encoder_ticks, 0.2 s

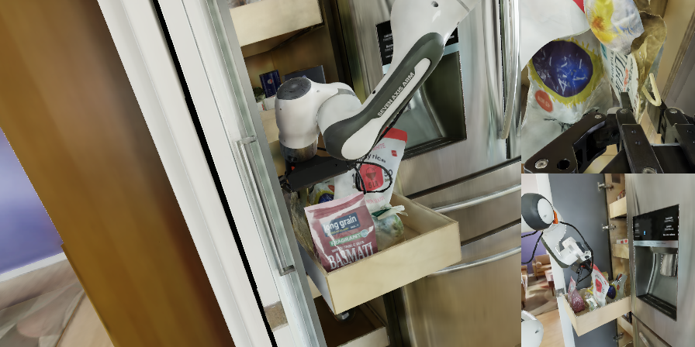R joints 0 5 17 -120 -42 140 77, 634 114 116, 43 -29 -86, 54 84 -2, 18. Camera 87 691 447, 74 -61 -29, -68 -68 -28
2046,2108,2236,684,1573,3638,2927,18

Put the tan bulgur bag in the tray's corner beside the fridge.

2044,2117,2233,684,1570,3650,2943,0
